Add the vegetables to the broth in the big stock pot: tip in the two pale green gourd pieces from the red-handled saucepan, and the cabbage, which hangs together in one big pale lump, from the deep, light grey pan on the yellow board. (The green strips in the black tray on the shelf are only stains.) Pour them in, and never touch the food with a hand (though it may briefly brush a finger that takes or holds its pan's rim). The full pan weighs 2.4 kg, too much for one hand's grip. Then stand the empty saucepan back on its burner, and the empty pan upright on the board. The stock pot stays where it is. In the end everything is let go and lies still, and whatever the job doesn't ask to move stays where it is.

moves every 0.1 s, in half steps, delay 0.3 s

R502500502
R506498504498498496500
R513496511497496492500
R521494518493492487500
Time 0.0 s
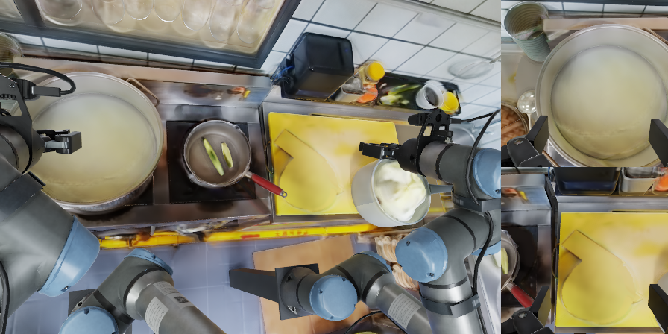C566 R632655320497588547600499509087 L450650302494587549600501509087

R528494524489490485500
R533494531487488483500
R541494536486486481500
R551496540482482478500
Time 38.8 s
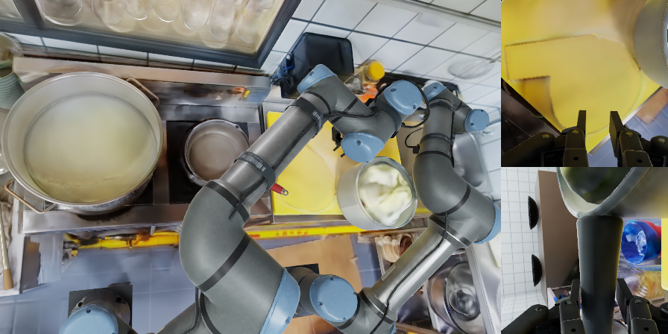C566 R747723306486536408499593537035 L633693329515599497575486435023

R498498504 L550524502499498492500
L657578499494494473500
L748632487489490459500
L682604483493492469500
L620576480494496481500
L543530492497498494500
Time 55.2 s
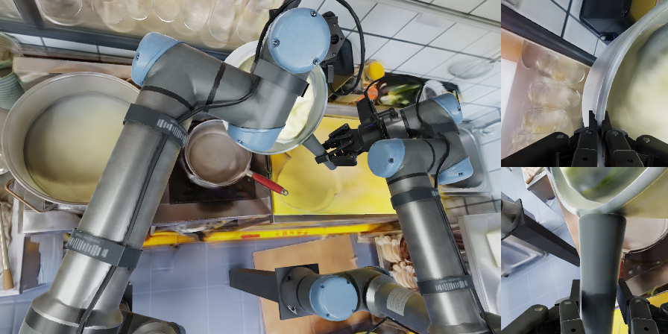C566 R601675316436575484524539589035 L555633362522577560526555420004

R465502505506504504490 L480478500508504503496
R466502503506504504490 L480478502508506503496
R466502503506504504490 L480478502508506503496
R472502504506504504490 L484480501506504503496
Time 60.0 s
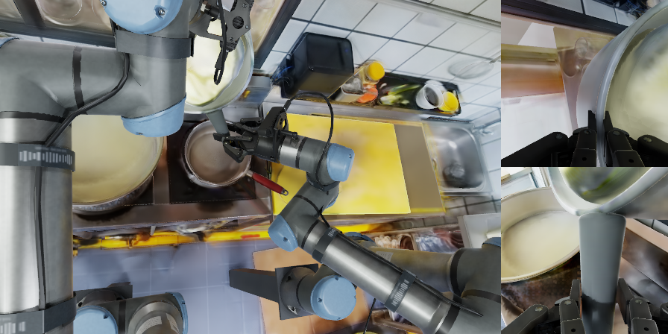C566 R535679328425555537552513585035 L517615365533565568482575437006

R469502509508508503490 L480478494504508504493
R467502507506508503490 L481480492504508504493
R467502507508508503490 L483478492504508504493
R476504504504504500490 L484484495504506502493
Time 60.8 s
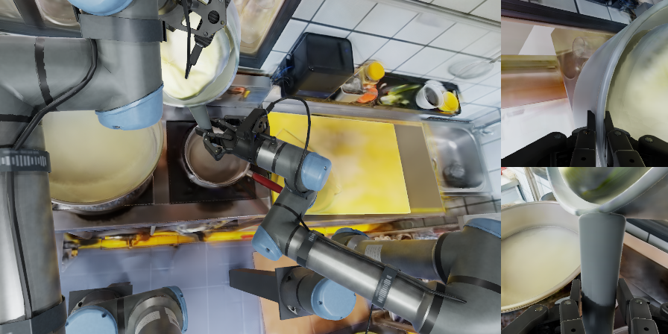C566 R524680330427550547558508581035 L510613364536566566474575440008

R469504509506508501490 L481480490504508504493
R469502511508508501490 L479480490504508502492
R467502509508508503490 L481480490504508502492
R475502508506504503490 L485480493504506502492
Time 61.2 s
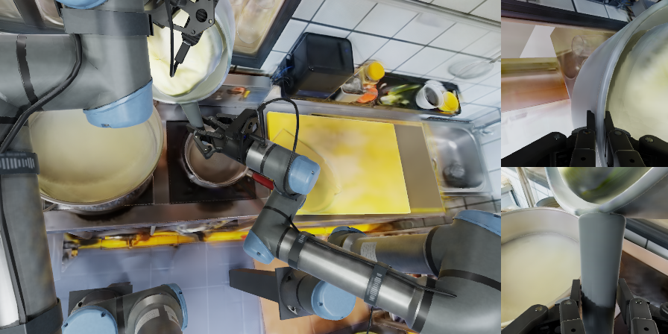C566 R519680332429547552562505579035 L506612363537566566469575442008

R475502508506504501490 L485480493506506504492
R475502512506506501490 L483480490506506504492
R471504514508508499490 L477482490506506504492
R471502514508506501490 L477482488506506503491
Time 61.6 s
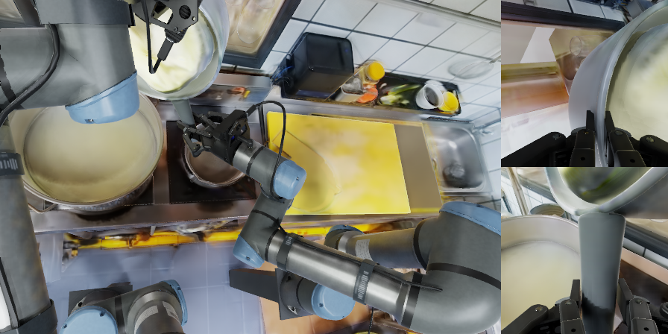C566 R514680333431544557564503577035 L503611362539566564466575444009

R471502514510506501490 L479480488508506503491
R469502513510506501490 L479480488508506505491
R471504512508508501490 L479482490506506504491
R473502514508506499490 L477484488508504503490
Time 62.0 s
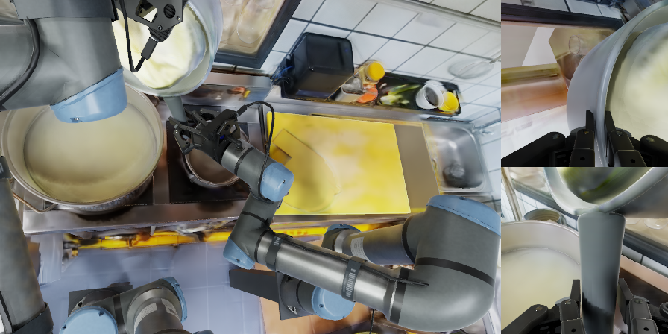C566 R508680336433541561567499574035 L498609361540565565463576447010

R474502518510504499490 L477482488510504501490
R474504520512504499490 L475482486512504501490
R472502520512504499490 L475482488510504503490
R472502520512504499490 L475484486510504503490
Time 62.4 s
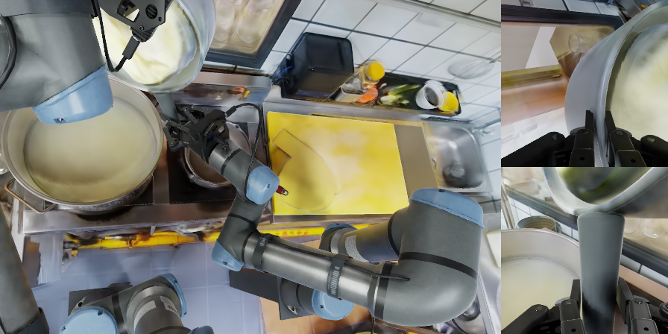C566 R503681338435538566570495571035 L494609360540564566460577450010

R474502520512504499490 L477484486510504503490
R478504522514502499490 L475486484514502499490
R480502524514502497490 L475486484516500497490
R482502529516500495490 L473486482518500498490
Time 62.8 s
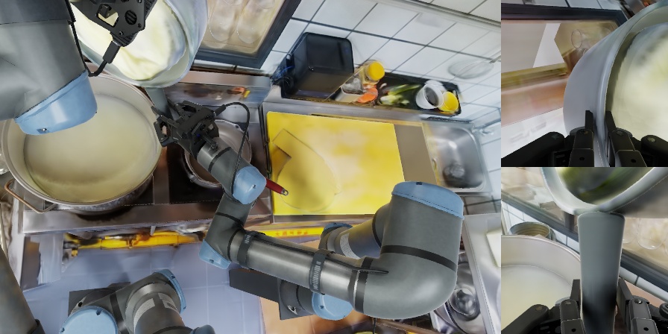C566 R498681342437533570571489569035 L489607358541561568458579455011

R482500529514500497490 L475486482518500498490
R484502525514500497490 L477488484516500499490
R488500525514498497490 L479490484516498497490
R492498527514496497490 L483490485516496497490
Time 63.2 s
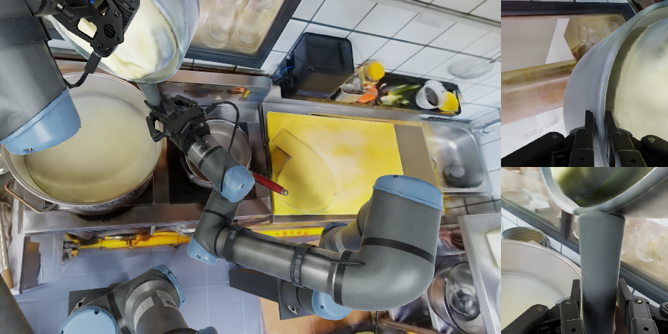C566 R494681346437527573571482568035 L484607356542554573459583462011

R494498528512494497490 L483490483516496497490
R494498524512496497490 L487490485514496497490
R496498522512496497490 L487492487512496497490
R496498518508498499490 L491492489510496497490
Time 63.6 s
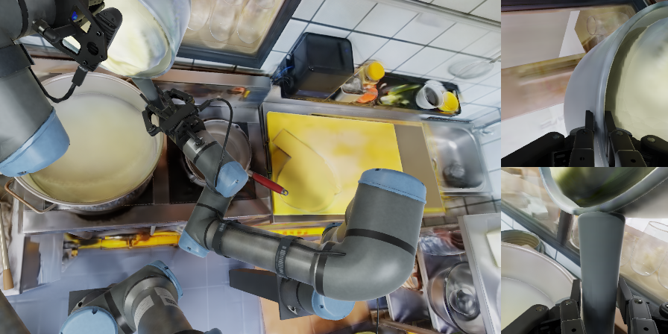C566 R491681350436523573569475568034 L480606353541547578462587468010

R499498516506496499490 L493492487508496499490
R501498514508496499490 L495494488508496499490
R503498516508494497490 L495496488510494499490
R501498516508496497490 L495494490510494497490
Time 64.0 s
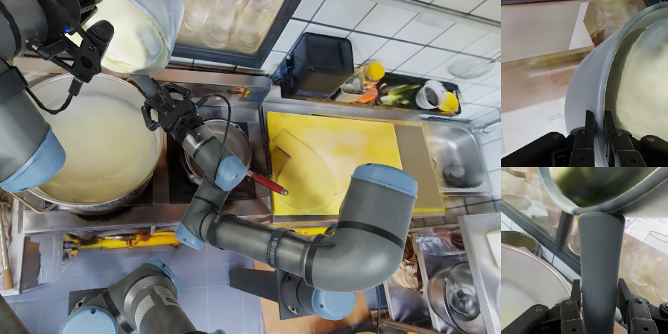C566 R490681353435520573567470568034 L477606352540541582464589472010

R499498514506496497490 L495494488508496499490
R501498514506496499490 L497494490506496499491
R501498512506496499490 L499494490508496499491
R503496512506496499490 L499494492508496499490
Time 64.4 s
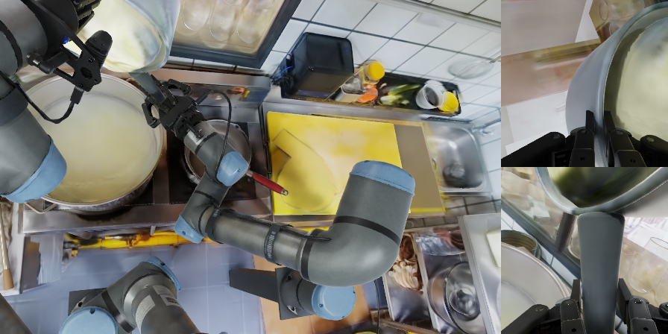C566 R490681355433518572564465569034 L476607350538537585467591475010

R501498510 L497494490506498499491
R501498508 L501494492
R501498506504500500490 L501494492504500500491
R503498508 L503494494506500501491
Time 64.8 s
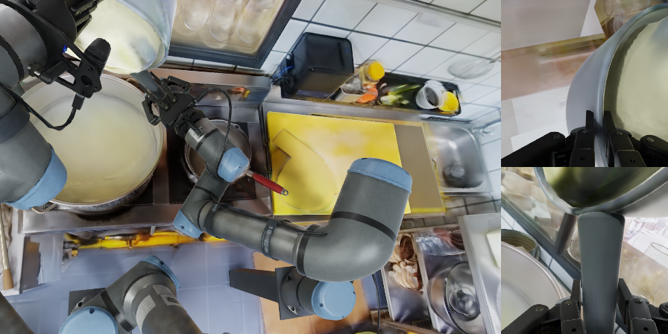C566 R490681357431517570561462570034 L475607349536534587469592477010

R503496508506500501490 L501494492506498501491
R503498508 L501494492506498501491
R503496508504500500490 L501494492
R503498508504500500490 L501496494506500501491
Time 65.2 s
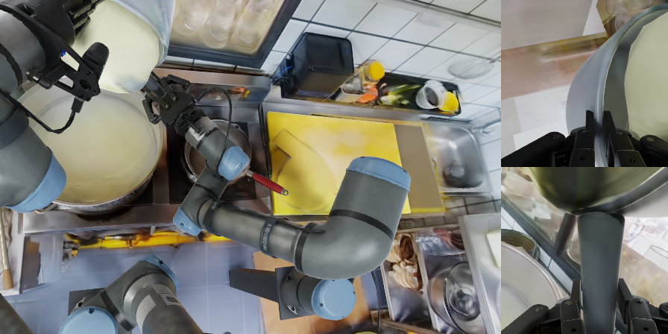C566 R490681358430516570561461569034 L474607349536532588469593479009

R503496508 L501494492506500501491
R503498508504500500490 L501496492506500499491
R501496508504500500490 L501494492
R503496510506500499490 L503496492506500501491
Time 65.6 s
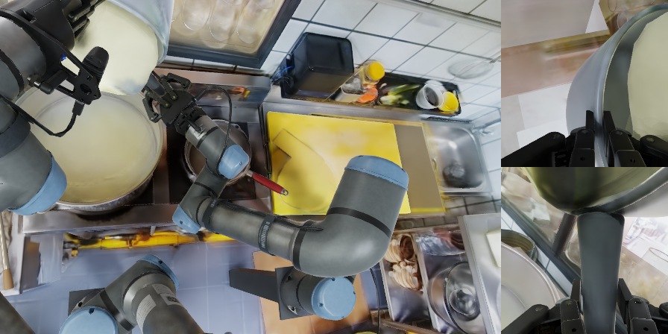C566 R490681359430514570560459569034 L474608348535530589470593480009

R501496508 L503494492
R504496504 L503494494
R502496502 L502494496
R504498502 L504494496
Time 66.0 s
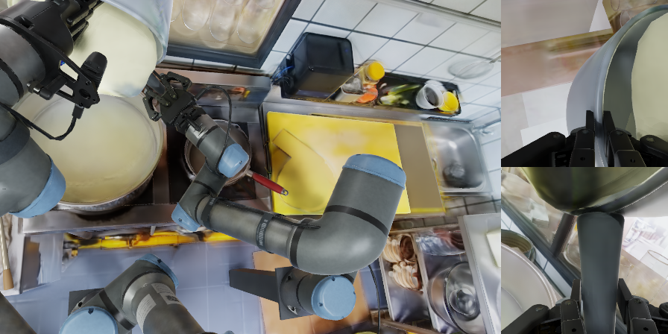C566 R490681360430513570560457568034 L474608347535528589470594482009

R504498502 L504494496
R504498502 L502494496
R504498502 L502494498
R504498502 L502494498
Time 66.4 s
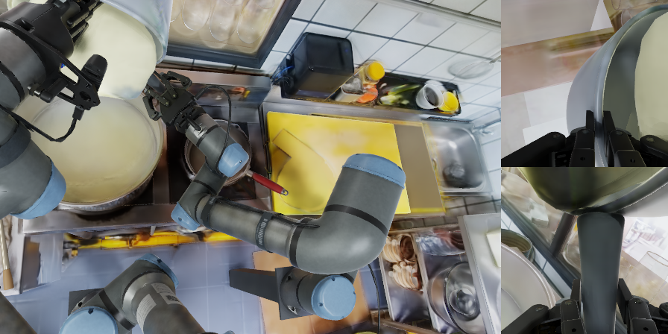C566 R489681360430513570560457568034 L474608347535528590470594483009

R504498502 L502496498
R504498502 L502496498
L502496498
L502496498
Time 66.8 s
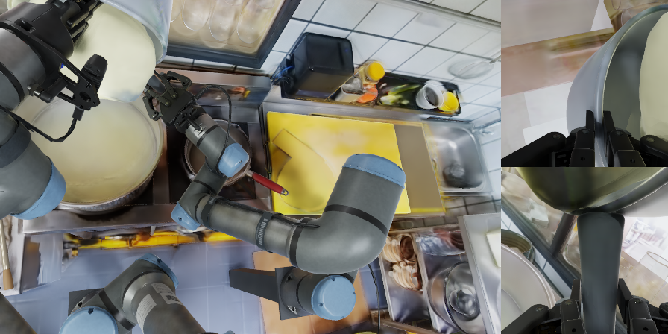C566 R489681360430513570559457568034 L474608347535528590470594483009

L502496498
L502496498
L502496498
L502496498
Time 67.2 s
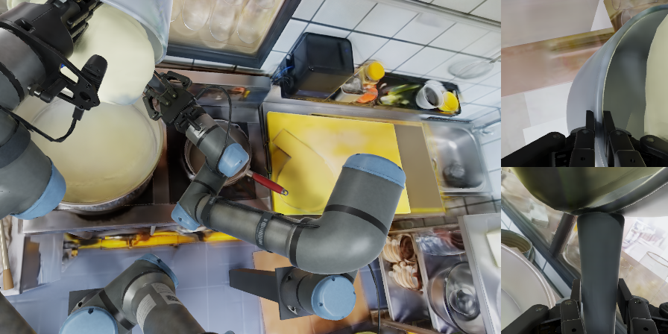C566 R489681360430513570560457568034 L474608347535528590470594483009

L502496498
L502496498
L502496498
L502496498
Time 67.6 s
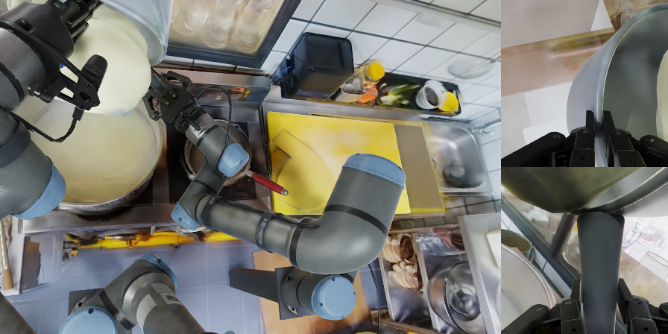C566 R490681360430513570560457568034 L474608347535527590470594483009

L502496498
L502496498
L502496498
L502496498
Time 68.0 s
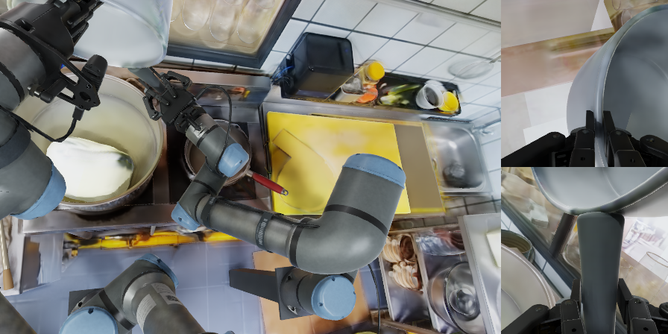C566 R490681360430513570560457568034 L474607347535527590470594483009

L502496498
hold
hold
hold
